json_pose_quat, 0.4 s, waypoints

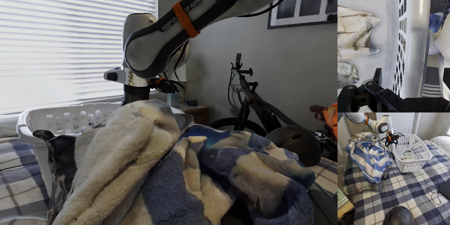R 754 -137 242, 14 -10 -99, -80 58 -17, 89. Camera 454 444 484, 30 -92 -25, -95 -31 1
{"arm": {"position": [0.754, -0.137, 0.242], "rotation": [0.038, -0.454, 0.887, -0.078], "gripper": 0.089}}

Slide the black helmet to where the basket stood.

{"arm": {"position": [0.730, -0.139, 0.326], "rotation": [0.035, -0.427, 0.900, -0.075]}}
